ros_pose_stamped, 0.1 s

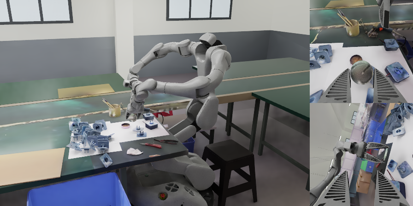R 430 -136 215, 13 99 -11, 26 -14 -95, 80. L 521 -20 109, -1 -66 -75, -100 5 -3, 67. Camera 965 1620 827, -32 -88 -34, -94 35 0
right_pose: {position: {x: 0.4295, y: -0.1361, z: 0.2154}, orientation: {x: -0.743, y: -0.058, z: -0.137, w: 0.653}}
right_gripper: {position: 0.0796}
left_pose: {position: {x: 0.5207, y: -0.0196, z: 0.1087}, orientation: {x: 0.643, y: -0.681, z: 0.252, w: 0.245}}
left_gripper: {position: 0.0671}

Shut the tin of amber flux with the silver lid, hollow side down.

right_gripper: {position: 0.0802}
left_pose: {position: {x: 0.5295, y: -0.0284, z: 0.1029}, orientation: {x: 0.657, y: -0.684, z: 0.228, w: 0.219}}
left_gripper: {position: 0.0619}
